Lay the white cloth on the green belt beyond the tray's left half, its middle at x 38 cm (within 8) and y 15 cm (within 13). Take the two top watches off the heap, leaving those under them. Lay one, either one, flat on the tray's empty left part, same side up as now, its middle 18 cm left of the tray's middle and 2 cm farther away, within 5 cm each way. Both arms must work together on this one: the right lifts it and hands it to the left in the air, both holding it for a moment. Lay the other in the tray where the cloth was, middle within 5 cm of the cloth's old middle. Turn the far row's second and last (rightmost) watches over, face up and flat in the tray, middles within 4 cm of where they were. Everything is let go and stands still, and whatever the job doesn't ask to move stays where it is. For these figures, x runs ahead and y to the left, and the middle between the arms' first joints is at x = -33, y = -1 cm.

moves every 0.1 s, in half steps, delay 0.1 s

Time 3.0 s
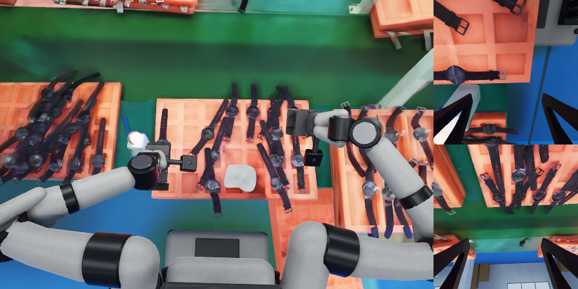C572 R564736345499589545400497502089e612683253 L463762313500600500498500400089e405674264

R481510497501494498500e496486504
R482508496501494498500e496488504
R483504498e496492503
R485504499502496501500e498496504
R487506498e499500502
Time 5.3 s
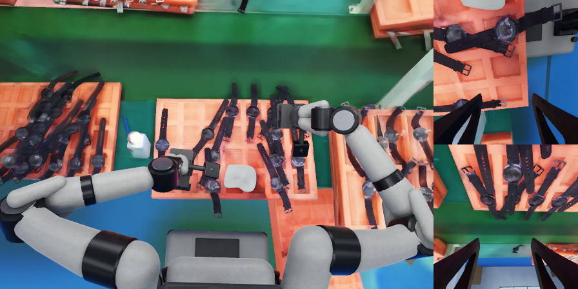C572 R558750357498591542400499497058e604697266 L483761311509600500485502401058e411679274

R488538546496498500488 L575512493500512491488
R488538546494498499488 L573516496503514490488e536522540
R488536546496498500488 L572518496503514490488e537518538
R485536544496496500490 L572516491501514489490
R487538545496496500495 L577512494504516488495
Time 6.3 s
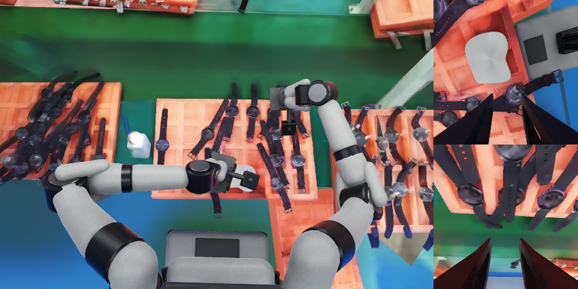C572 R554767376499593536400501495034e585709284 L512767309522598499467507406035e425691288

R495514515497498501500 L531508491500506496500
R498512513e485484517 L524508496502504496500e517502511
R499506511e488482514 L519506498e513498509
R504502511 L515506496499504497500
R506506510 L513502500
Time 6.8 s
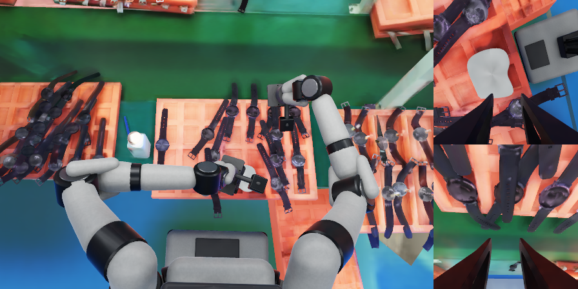C572 R553769379498594535400501494034e581708288 L518769307525597498464508407035e428693290

R503508508498500499500 L512504499501504498500
R501506507 L514502498
R499504506 L515504496
R501504503 L509504496
R503504499 L504504497
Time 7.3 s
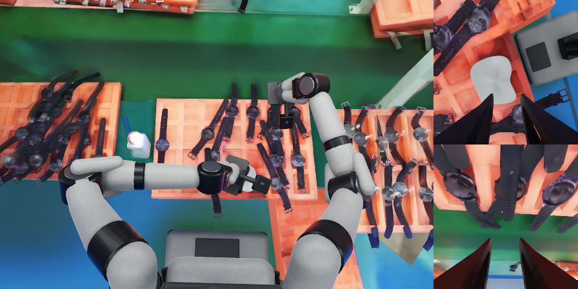C572 R553770381498594535400501493034e579707289 L521769307526596498462508408035e430694291

R504504497
R503502499
R503502499
R503502499
hold
hold
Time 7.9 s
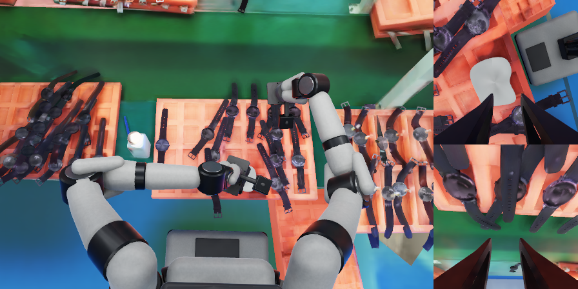C572 R553771381499594535400501494034e578707290 L521769307526597498462508408035e430695291

hold
R500510500 L500514500
R497520501 L500526500
R491540500 L501550498
R488554501499498502500 L505564498499498497500
R489554495 L504554496
R495542493 L504536493
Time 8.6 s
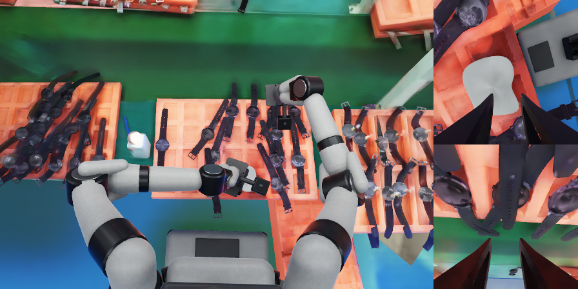C572 R553779381499594534400501493034e576709291 L520781307526597498464508407035e432700291

R496524498 L505518498
R498518499 L504512502
R496516498 L503510499
R497516496 L501508498
R497514496 L503506499
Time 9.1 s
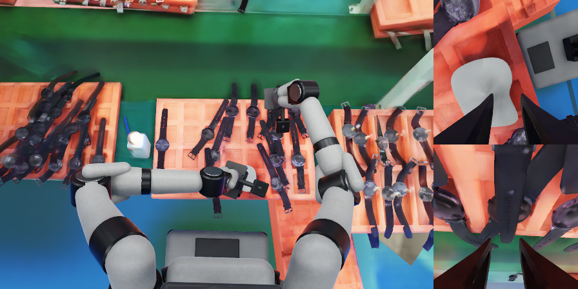C572 R552782382499594534400501493034e574710291 L521784307526597499464508407035e432703290

R497512496e498492504 L503506499
R499512497e498490504 L501506498
R501508498 L501504498
R502502501499502502494 L501502498500500500494
R502500501499502502494 L501502498500500500494
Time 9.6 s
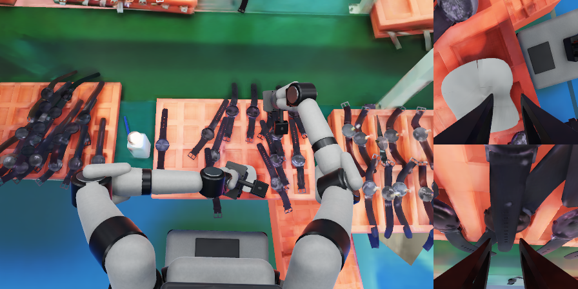C572 R552785381499594534400501492032e573709291 L521785308526597499464509407032e432703290

R500500500499502502488 L501502498500500500488
R496500498499500502488 L500502500500500500488
R496502498499500502488 L500500500500500500488
R498502499500500500490 L498500499500500500490
R498500499500500500494 L501500498498500499491
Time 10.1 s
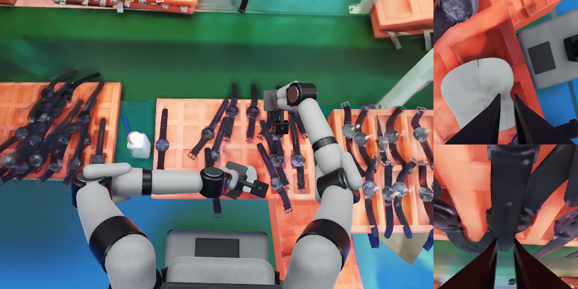C572 R552785381499594534400501493019e573709292 L521786307526597499464509407014e432704290

R500500500500500500494 L500500500500500500492
R500500500500500500494 L500500500500500500495
R500500500500500500504 L500500500500500500495
L500500500500500500495
L500500500500500500504
hold
R500496500 L500488500
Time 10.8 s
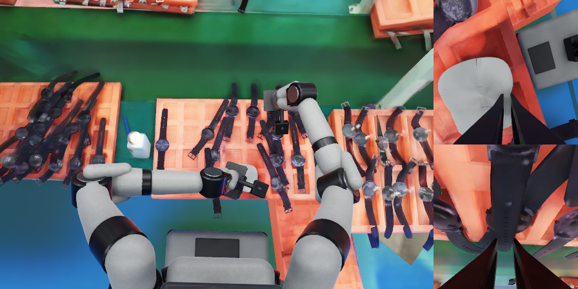C572 R552785381499594534400501493019e573709292 L521786307526597499464509407008e432703290

R502492501 L500476500
R502486501 L499452502
R506480501 L500430500
R505462503 L496424504
R512448504 L495422511
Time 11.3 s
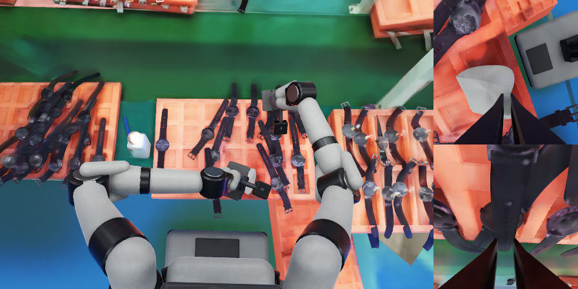C572 R551782380497595532400500492019e574708291 L522775306527596499463509408008e431698291

R513434504 L495422506
R514428503 L496422504
R514454503 L496452504
R513480502 L496482504
R509498500 L494498499
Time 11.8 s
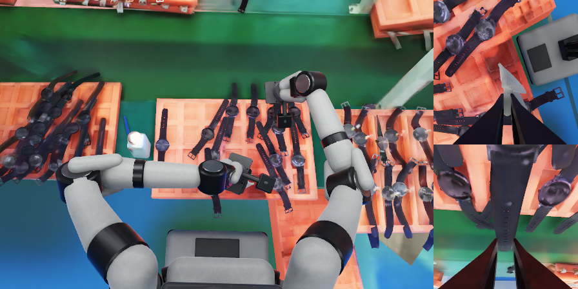C572 R552770382498594534400501492019e578704291 L522761307527596500462510408008e430691292

R508500497 L494498499
R508502497 L494498499
R508502497 L496498498
R505502498
R505500498
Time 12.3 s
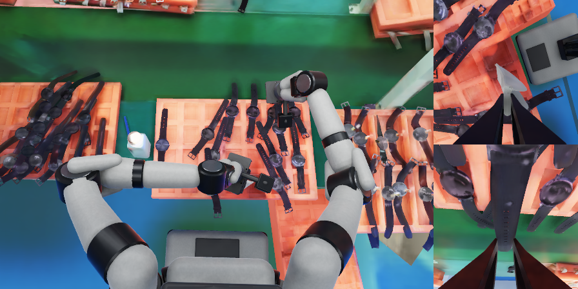C572 R552770381498594534400501492019e578704291 L521762307526596499463509408008e430690291

hold
hold
hold
hold
hold
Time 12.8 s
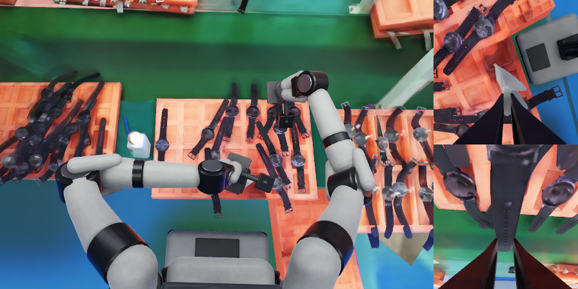C572 R553770381499594533400501492019e578704291 L521761307526596499463509408008e430690291

hold
hold
hold
hold
hold
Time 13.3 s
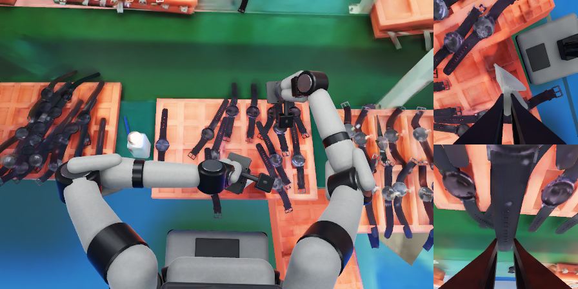C572 R553770381498594533400501492019e578704291 L521761307526596499463509408008e430690291

hold
hold
hold
hold
hold
